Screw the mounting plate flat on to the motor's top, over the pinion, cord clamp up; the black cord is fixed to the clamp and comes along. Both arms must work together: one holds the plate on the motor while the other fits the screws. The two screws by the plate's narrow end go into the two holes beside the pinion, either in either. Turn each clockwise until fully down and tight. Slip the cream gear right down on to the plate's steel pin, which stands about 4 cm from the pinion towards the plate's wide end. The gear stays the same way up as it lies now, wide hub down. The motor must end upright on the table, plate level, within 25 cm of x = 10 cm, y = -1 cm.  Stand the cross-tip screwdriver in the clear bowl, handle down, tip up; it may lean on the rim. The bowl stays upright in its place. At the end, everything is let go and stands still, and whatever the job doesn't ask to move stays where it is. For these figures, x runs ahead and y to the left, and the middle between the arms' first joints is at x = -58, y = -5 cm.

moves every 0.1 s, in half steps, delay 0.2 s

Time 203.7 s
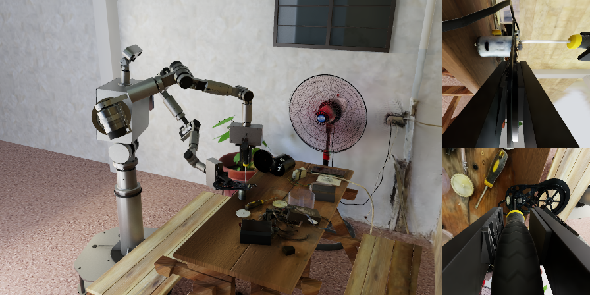C520 R525664671499600509402497522030e461567642 L507698686559499420500400502006e456664808

hold
hold
hold
hold
hold
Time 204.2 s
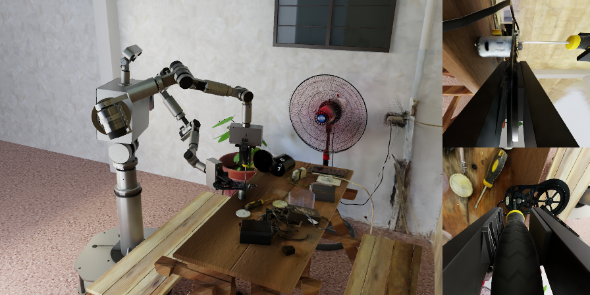C520 R524665671499600509402497522030e462567642 L507698686559499420500400502006e456664808

R500500498
R498502498
R500502498
R500502498
R498504498
R498504500
R500504500
hold
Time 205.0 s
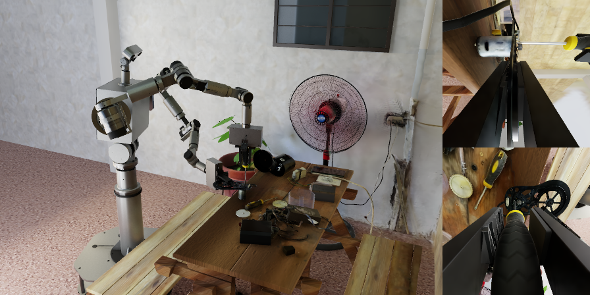C520 R524666671499600509402497522030e462567642 L507698686559499420500400502006e456664808

R500500500
hold
hold
hold
R500502500
hold
R500502500
R500504500
hold
R500504500
hold
R500500500
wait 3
R500500500500514500490
R498500502500528500490
R496500500500530500490
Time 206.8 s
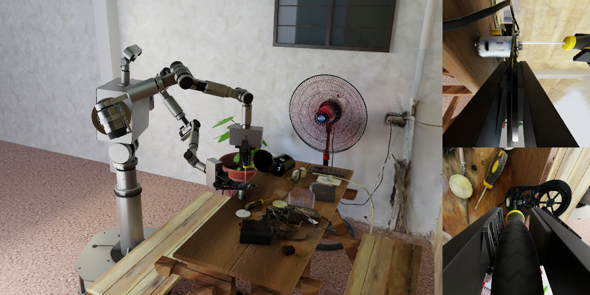C520 R524666671500600509404497526030e461567642 L507698686559499420500400502006e456664808

R498500500500530500490
R498500500500530500490
R498498500500530500490
R498498500498530500490
R498500500498532500490
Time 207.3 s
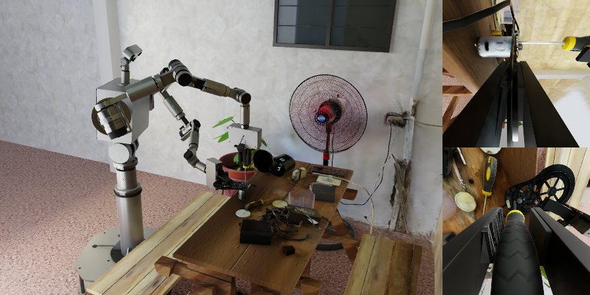C520 R524666671502600509416497554030e460564643 L507698686560498420500400502006e456664808

R498500502500532500490
R498498502500530500490
R498500500500530500490
R498500500500530500490
R498498502500530500490
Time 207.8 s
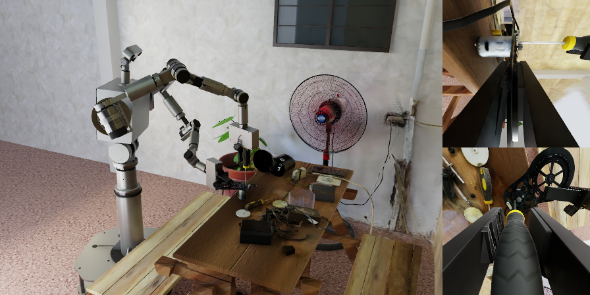C520 R523666672504600508436496577030e458562645 L507698686559499420500400502006e456664808

R498498502500530500490
R500500502500530500490
R500500502498530500490
R498500502498530500490
R498500502500530498490
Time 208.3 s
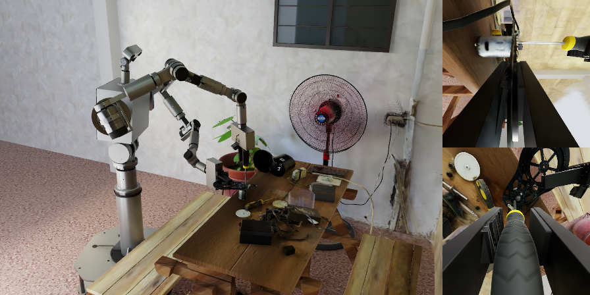C520 R523666673506600507462496593030e457560648 L507698686559499420500400502006e456664808

R500500502500530500490
R500500502500532500490
R500500502500532500490
R500500500500500500490
R500500500500500500490
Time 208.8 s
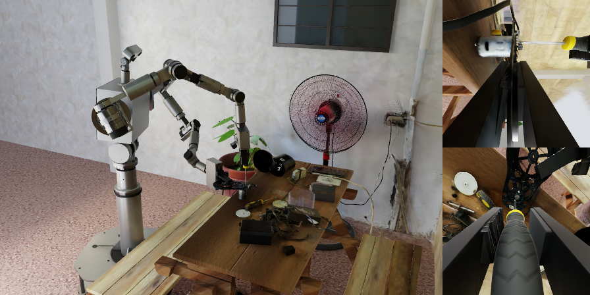C520 R523666674508600505492496600030e455560651 L507698686559499420500400502006e456664808

R498498500500510500490
hold
hold
hold
hold
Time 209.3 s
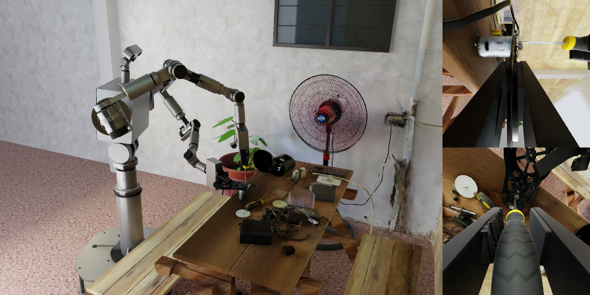C520 R523666674508600505492496600030e455560652 L507698686559499420500400502006e456664808

R500500500500504500490
R500500502500508500490
R500500500500500500490
R500500500500500500490
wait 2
R500500500500486500490
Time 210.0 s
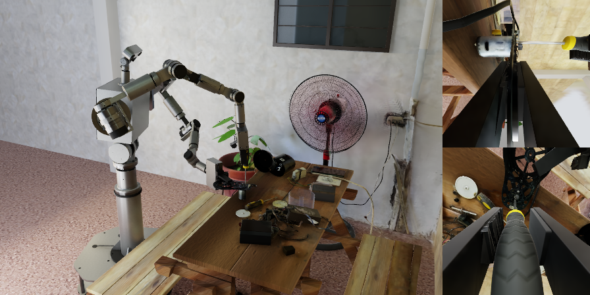C520 R522666674508600504494496600030e455560652 L507698686559499420500400502006e456664808

R500500498500472500490
R500498498500484500490
hold
R500494500
R500492500
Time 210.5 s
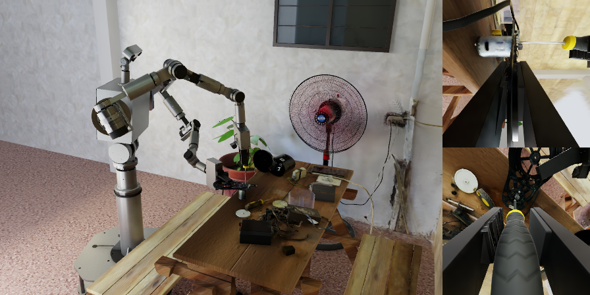C520 R522666673508600505482497598030e455559651 L507698686559499420500400502006e456664808

R500490500
R500488500
R500492500
hold
hold
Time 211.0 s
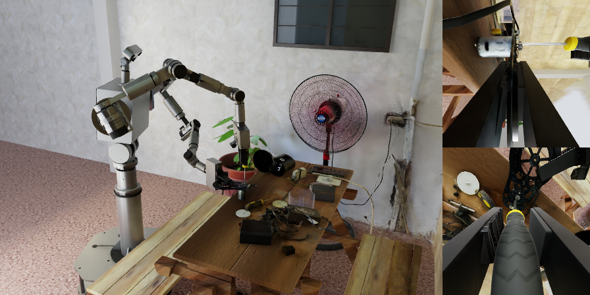C520 R522665673507600505482497598030e455559650 L507698685559498419500400502006e456664808

hold
R502492500
R502482500
R502470498
R503462494
R503466494
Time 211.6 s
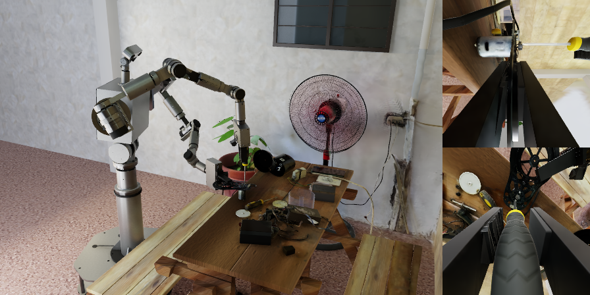C520 R522662673507600504482497598030e455558650 L507698685559498419500400502006e456664808

R501472494
R501480494
R502488498
R500496498
hold
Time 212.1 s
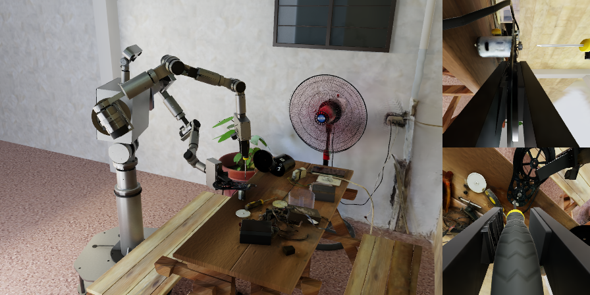C520 R522655671507600504482497598030e453555648 L507698685559498419500400502006e456664808

hold
hold
R500498498500514502490
R500496496500528502490
R499496494500538502490
R499494492500546504490
